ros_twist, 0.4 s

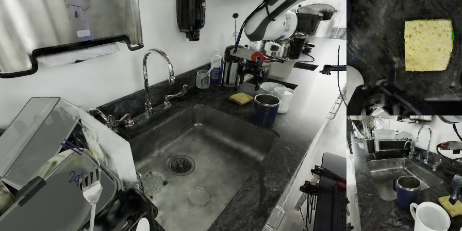R 536 -345 66, 3 7 -100, 92 -38 0, 88. Camera 310 518 441, 53 -66 -53, -80 -60 -4

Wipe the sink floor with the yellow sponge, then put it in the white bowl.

twist: {linear: {x: 0.026, y: 0.001, z: -0.052}, angular: {x: -0.01, y: 0.01, z: 0.05}}
gripper: {position: 0.088}
